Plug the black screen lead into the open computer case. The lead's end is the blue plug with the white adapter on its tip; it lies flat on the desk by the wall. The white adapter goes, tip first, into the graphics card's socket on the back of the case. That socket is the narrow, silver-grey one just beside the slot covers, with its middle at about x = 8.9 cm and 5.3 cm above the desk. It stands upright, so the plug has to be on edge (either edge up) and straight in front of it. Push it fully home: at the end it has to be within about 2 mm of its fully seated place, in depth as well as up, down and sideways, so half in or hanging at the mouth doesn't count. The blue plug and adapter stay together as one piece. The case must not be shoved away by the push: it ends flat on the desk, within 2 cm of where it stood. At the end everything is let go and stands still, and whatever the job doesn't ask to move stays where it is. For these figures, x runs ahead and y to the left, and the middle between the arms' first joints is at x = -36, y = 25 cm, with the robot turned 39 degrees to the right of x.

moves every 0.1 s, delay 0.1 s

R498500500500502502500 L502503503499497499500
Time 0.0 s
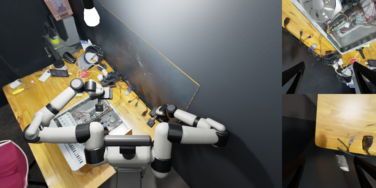C557 R537778374501600496426503567089e597689318 L447727390500596527400501495089e387686318

R493499501501504504500 L506506506499495496500
R489499501500511508500 L510514515498488493500e502511509
R486498501500516511500 L512521523497482490500e504516513
R481498501500519514493e497492499 L517524529496479487494
R477497501500522516493e497492499 L520525533496476486494
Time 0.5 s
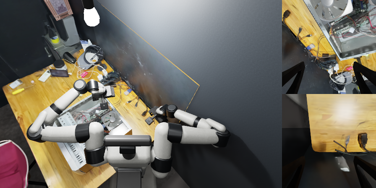C557 R533778375488599496440496580087e597688317 L450734397503597523404509475088e388692321

R480495510501523516493 L521531533495475485494e510529521
R479494513502523516500 L521534531494475485500e512524519
R480496512500523516500 L519526535496474486495
R481498512499523517500 L521522537497474486500
R480497515500523517495e498503506 L523528534496475485495
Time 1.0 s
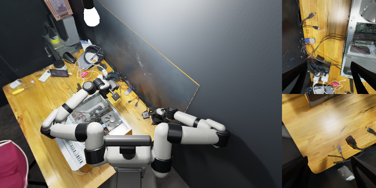C557 R523776378460592506482485597079e596688317 L457749414516597519431525432079e394707332

R480498514500524516495e497504508 L523533532495475485500e521529519
R482496517501524516495 L522531533495475485495e523527519
R480494518501523517500 L521527535496475486500
R482498515500523516500 L521525536497474485495
R480498515500523517500 L522529534496474485500
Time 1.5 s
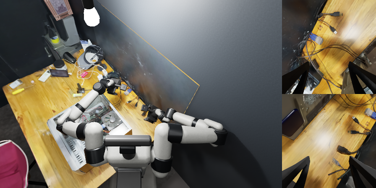C557 R514775386443577528529488595072e595692320 L466765431530593521476529407071e405722341

R479496516500522518495 L522532533495474485495
R481497516499522518495e496519511 L521529535495474486500
R481497517497518519495e495518512 L521528534496474486495
R479496518496513521500 L520530532496473485500
R478493524495508524495 L517537526495473485494
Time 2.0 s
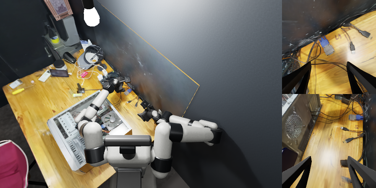C557 R505773393435559548563507577065e594702324 L474781449540586531528521406064e424736349

R478497523492504526500 L515542521494474485500
R480497520493501524500 L512542514494477487500
R481496517494500522500 L510538509495480489500
R486497512496499515500 L509525506497486492500
R491498509498500509500 L507516504498491494500
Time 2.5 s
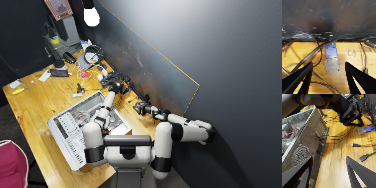C557 R496772404418536546557541571061e592713328 L477801458542581541566503425059e442743353

R494497504499500505500 L505505503500496497500
R497497503 L503499502
R499498502 L502498501
R499498502 L501499502
R499498502 L501498502
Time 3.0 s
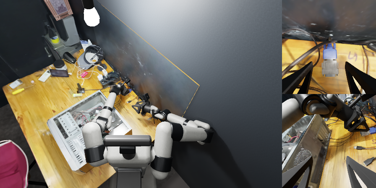C557 R495772405416532544555545570061e591715329 L478804458543580542569500428059e446744353

R499498502 L502498502
R499498502
hold
hold
hold
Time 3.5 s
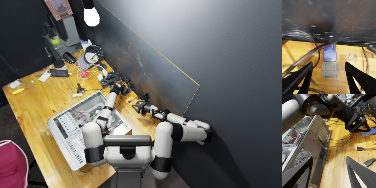C557 R494771405416531545555545571061e591715329 L479804459543580543570500428059e446744353

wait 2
L498504497499499500500
L496508494498499501500
L495515493498500502495
L497517495499500502495
L497514497
L498513497
L499509500
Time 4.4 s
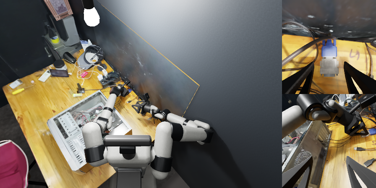C557 R494771405416531545555545571061e591716329 L477809457542581542571500429054e447744353

L500509500
L499508500
L499504501
L499503502
L499505502
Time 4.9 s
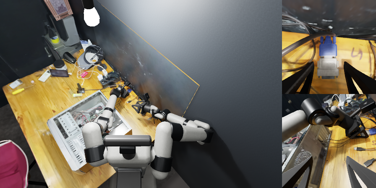C557 R494771405416531545555545571061e591716329 L478813457542581541571499429054e448744353

L499505501
L500502500500500501460
L499500501500500501460
L499500501500501501460
L499500501500501501461
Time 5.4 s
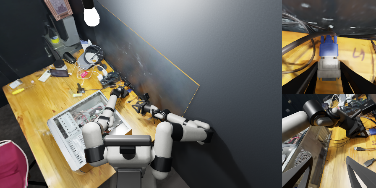C557 R494771405416531545555545571061e591716329 L478814457542581541571499429040e449743354

L499500500500500501461
hold
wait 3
R499500500499500503500 L498497498
R499500501498500507500 L496494497
R497501504496500514500 L496483493498501498490
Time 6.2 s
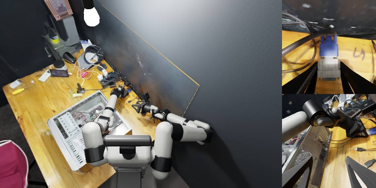C557 R494771406415529545553547570061e590717329 L477813457540581542571501430040e448743354

R495501505494499519500 L496476487495502496490
R493502506493499522500 L500467482491503492490
R493501506493499524500 L502461478486503488490
R492501506492499525500 L502457475484503486490
R492501506492499525500 L504453476484504486490
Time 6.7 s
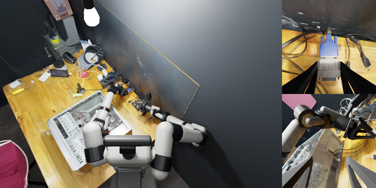C557 R492771410410501543531571564061e587727329 L478798448553580526567478429040e440744351

R492500506492499525500 L503456471482505485490
R492501505492498525500 L502459467481506484490
R491501505492498525500 L498462463481505483490
R491500506492498525500 L496464461480505483490
R491499505493498524500 L495467462481505484490
